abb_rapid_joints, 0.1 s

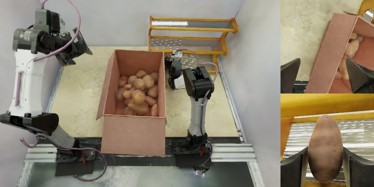R joints 6 127 59 62 5 11, 560 -250 57, 99 2 -13, 0 -99 -17, 58. L joints -11 97 127 -80 2 -33, 360 213 347, 62 -15 -77, 24 -90 37, 88. Camera -122 -17 859, 48 -4 -88, -6 -100 1
T_ROB_R: MoveAbsJ [6.2,127.2,58.5,61.6,5.0,10.8], vmax, fine, tool0;
T_ROB_R: g_MoveTo 58.5;
T_ROB_L: MoveAbsJ [-11.0,96.9,126.7,-79.8,1.7,-33.3], vmax, fine, tool0;
T_ROB_L: g_MoveTo 87.6;

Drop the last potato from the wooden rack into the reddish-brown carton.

T_ROB_R: MoveAbsJ [3.2,122.8,56.8,56.3,-3.2,9.3], vmax, fine, tool0;
T_ROB_R: g_MoveTo 17.4;
T_ROB_L: MoveAbsJ [-10.9,96.9,126.4,-80.1,2.1,-33.1], vmax, fine, tool0;
T_ROB_L: g_MoveTo 88.2;
